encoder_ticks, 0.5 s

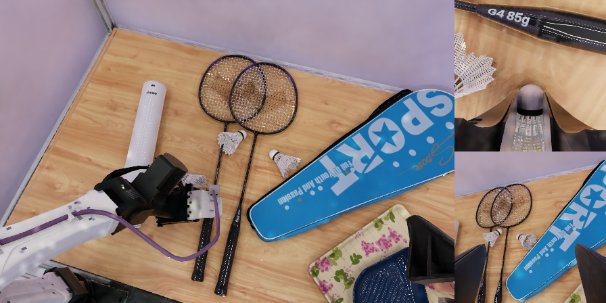R joints 14 42 65 -33 4 22, 256 -243 381, 97 16 -17, 9 -93 -36, 87. L joints -28 86 42 -23 18 43, 243 145 22, 17 -44 -88, -96 -29 -4, 22. Camera 145 6 745, 36 10 -93, 28 -96 0
2205,2526,2792,1672,2092,2300,87,1728,3031,2521,1789,2254,2533,22

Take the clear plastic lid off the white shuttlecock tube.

2205,2526,2792,1672,2092,2300,87,1745,2928,2668,1507,2194,2368,12
